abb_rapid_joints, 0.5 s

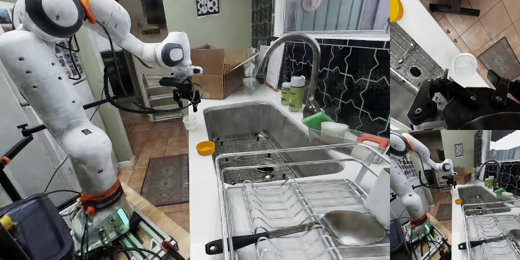R joints -2 -9 6 -132 2 123 0, 485 41 343, -1 0 -100, -6 100 0, 88. Camera -129 -634 676, 62 65 -44, 67 -73 -13
MoveAbsJ [-1.9,-8.8,6.2,-131.7,1.6,123.3,0.1], vmax, fine, tool0;
g_MoveTo 88.2;

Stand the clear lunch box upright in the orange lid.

MoveAbsJ [-1.9,-5.9,6.3,-133.8,1.2,128.4,0.2], vmax, fine, tool0;
